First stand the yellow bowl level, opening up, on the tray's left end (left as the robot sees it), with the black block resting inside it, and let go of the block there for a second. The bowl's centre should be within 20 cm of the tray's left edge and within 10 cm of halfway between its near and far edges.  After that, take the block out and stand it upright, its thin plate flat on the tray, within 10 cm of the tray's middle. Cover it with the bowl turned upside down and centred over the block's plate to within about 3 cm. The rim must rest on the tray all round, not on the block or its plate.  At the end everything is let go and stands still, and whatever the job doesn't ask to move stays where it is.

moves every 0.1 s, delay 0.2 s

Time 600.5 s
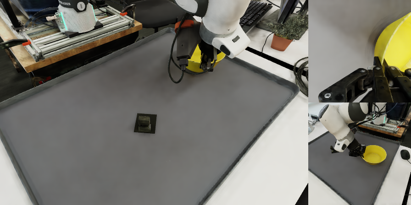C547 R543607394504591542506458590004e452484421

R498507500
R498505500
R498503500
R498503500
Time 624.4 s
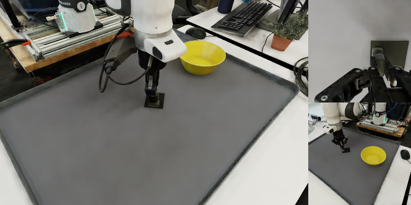C547 R499611359499600501512500599025e441469428

R501495499499500499508
R502493498
R501494499
R501495500
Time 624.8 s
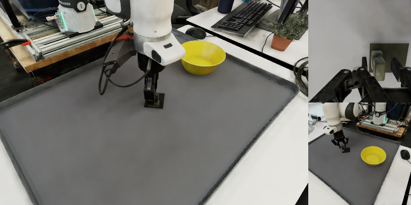C547 R498612359499600501512499599042e441470428

R500496501
R500496502
R500497502
R499498503
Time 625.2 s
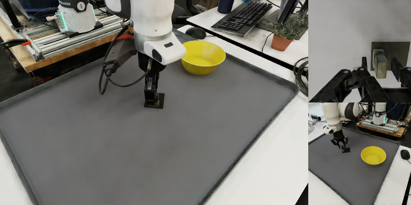C547 R499611358499600500512500599042e441470428

R499489504
R499480504
R508462508505497495500
R517448512510493490500
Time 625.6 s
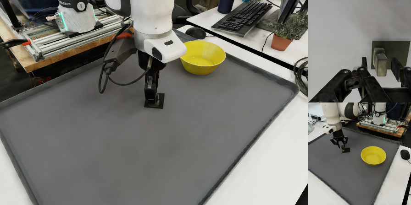C547 R499610358499600500512500599042e440469429

R535447522517488484500
R550451526521484479500
R565464530524481475500
R574475531525480473500
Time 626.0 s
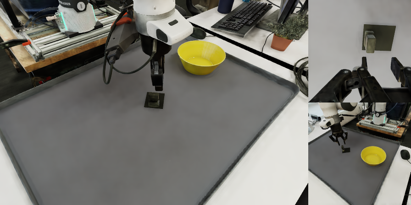C547 R506597362510599508504491600042e437465431

R580487531526480472500
R583495530528480471500
R585503529529480470500
R586506528529480469500
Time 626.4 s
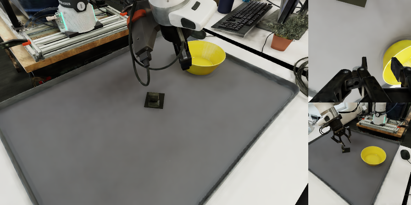C547 R527587375529589536476470592042e435470426

R581512527528481470500
R576516527528482470500
R559520521522488478500
R545523516516493484500
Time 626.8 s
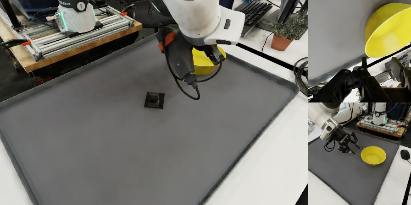C547 R546588386538570560451460578042e438484415

R529517507510497491500
R517507501507499494500
R510498496505500497500
R505495494504500498500
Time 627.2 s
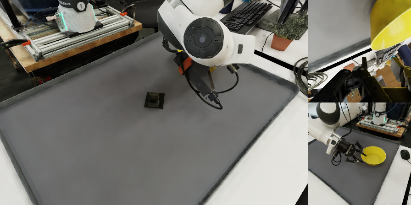C547 R558595393541556572439458567042e444501408

R504496495503500498500
R504498496503500498500
R503501498503500499500
R503503499
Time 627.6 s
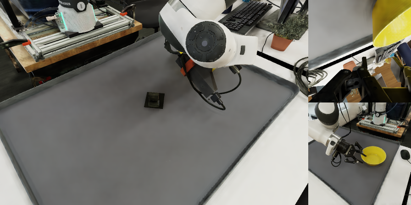C547 R559593392542554573438458566042e444503407

R502503499
R501502499
hold
hold
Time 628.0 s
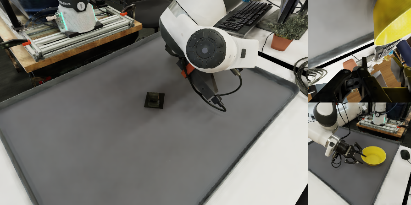C547 R560594392542552574438457565042e445505407

hold
hold
R498500500
R498500501
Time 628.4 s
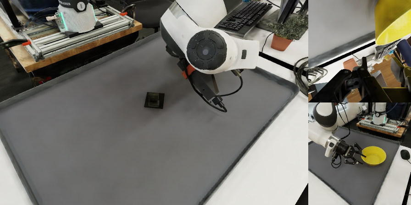C547 R560594392542552574438457565042e445506407

R498500501
R498500501
R498500501
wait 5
R499500502
hold
hold
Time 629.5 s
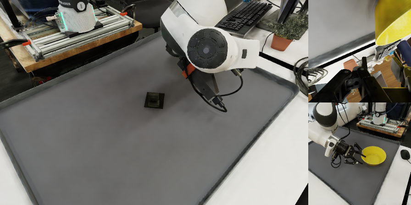C547 R560594392542552574438457566042e445506407

hold
hold
hold
hold
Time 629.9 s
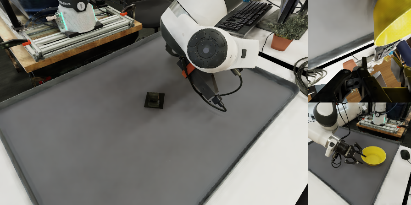C547 R560594392542552574438457565042e445505407

R500508505
R501516511
R502525517
R504531520
R506529518
R507525514498502498500
R508517507499502497500
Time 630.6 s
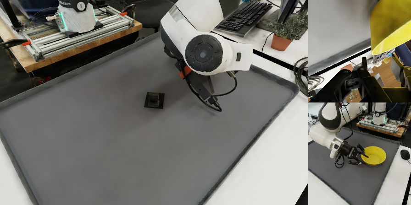C547 R558600398540552575438455564043e445505407

R508511502499501497500
R508507499499501497500
R508506497499501497500
R508505497499501497500
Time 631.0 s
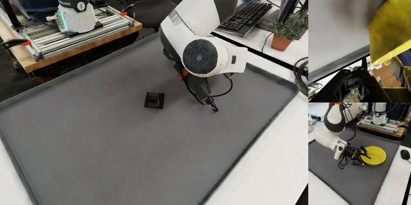C547 R558603401540552575438455564042e445505407

R508505497499501497500
R508505498499501497500
R507504499
R506502500
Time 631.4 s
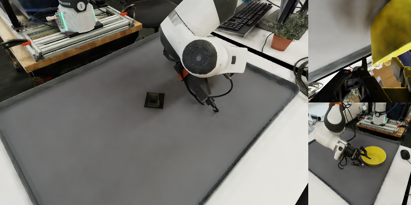C547 R559604400541553575438456565042e445506407

R505499500
R504498499
R503497498
R501498498
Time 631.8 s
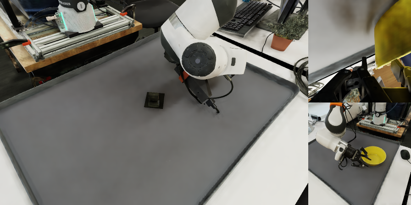C547 R560605400542552574438457565042e446507407

hold
hold
hold
hold
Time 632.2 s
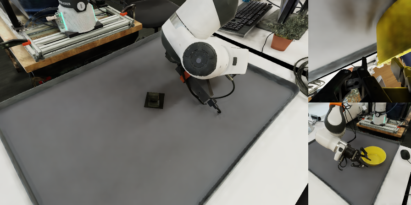C547 R561605400543552574438458566043e446507407

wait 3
R499500500500500501460
R499500500500500501460
R499500500500500501461
R499500500500500501471
R499500500500500501481
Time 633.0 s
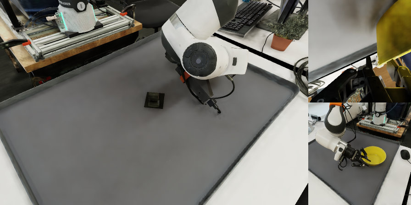C547 R561605400543552574438458566019e446507407

R499500500500500501491
R499500501
hold
hold
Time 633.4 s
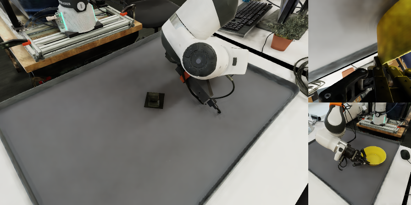C547 R561605400543552574438458566005e446507407

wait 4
R499490501
R499480500
R497469500505505506496
R493460499511511513496
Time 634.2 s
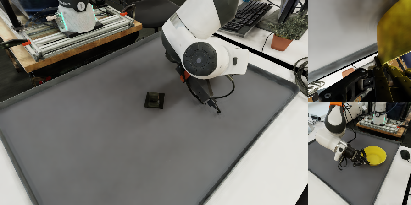C547 R561604400543552574438457566005e446507407

R485456498517517519496
R479456499521520522496
R471461498523522524496
R465466498524522525496
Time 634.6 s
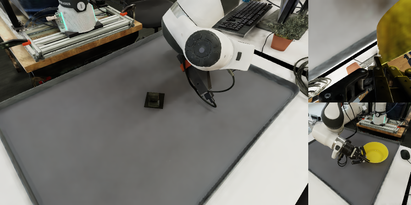C547 R562596399544550574451444567005e444503408

R461472498524522526496
R459475498525522526496
R458477498526521527496
R458478498526521527496
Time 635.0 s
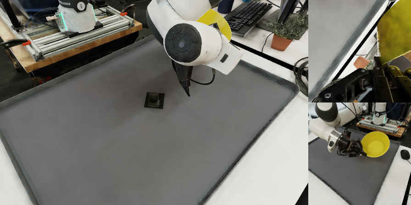C547 R555587396549544575482421558005e439495408

R458480497526520527496
R459480497527520526496
R459482497527520526496
R459483497528519526496
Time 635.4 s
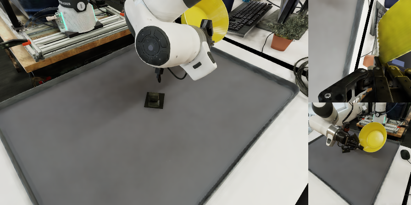C547 R544583394553539576515408537005e434489410

R459484497528519526496
R460484497529518526496
R460485496529518526496
R460486496530517525496
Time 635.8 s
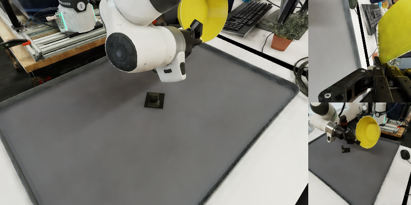C547 R533580392556533576543410507005e429485411

R461488495530517525496
R461488495531517525496
R462490495531516525496
R463490494531516525496
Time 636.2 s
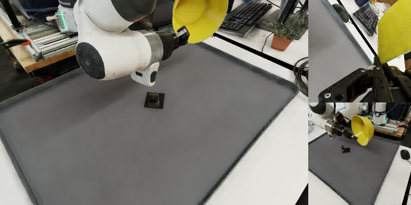C547 R521579389560527575566431471005e425482412

R463491494532515524496
R464492494532515524496
R464494494532514524496
R465496493533513524496
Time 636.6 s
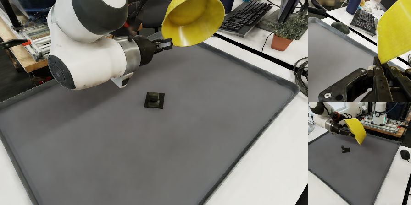C547 R511579387563521574575458448005e422482412

R466498493533513523496
R468501492534512523496
R470506492535512522496
R471510491535512521496
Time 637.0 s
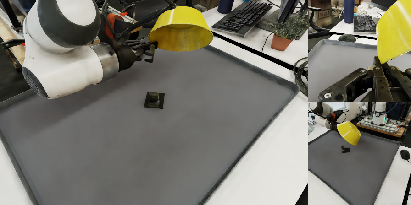C547 R500580385566517573574496433005e419483411

R474517490533510519496
R476522489530509517496
R483526488521507510496
R490528488513505504496
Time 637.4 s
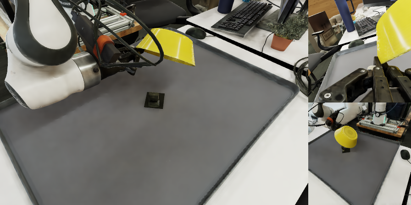C547 R489586385570510571563539433005e417487408

R496519490508504500496
R499509491505503498496
R500501492503502498496
R500496492502502498496
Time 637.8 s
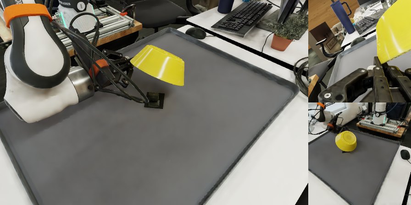C547 R486593384571508570558549435005e416492405

R500494492502502498496
R500494493502502498496
R500496494502502498496
R500498496
